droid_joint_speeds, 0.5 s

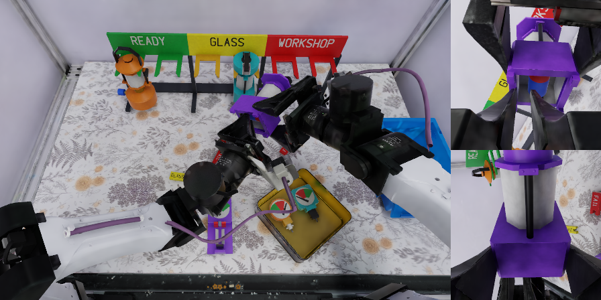R joints 22 79 61 -9 -12 72, 363 -78 245, 72 53 -45, -24 -43 -87, 68. L joints -58 97 48 55 -22 62, 342 -41 253, 82 -56 11, -20 -47 -86, 18. Camera 14 7 708, 50 0 -87, 1 -100 1

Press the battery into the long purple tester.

[0.00, 0.00, 0.00, 0.00, -0.01, -0.01, 0.72, 0.00, 0.01, 0.00, 0.02, -0.01, 0.01, 0.81]
